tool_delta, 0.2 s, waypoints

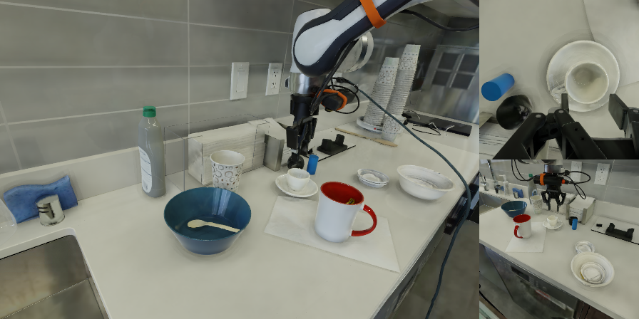R 189 284 650, 8 100 -4, -60 1 -80, 50. Camera 393, 3 43 90, 100 -8 0

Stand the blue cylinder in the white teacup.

R493456500498495497501
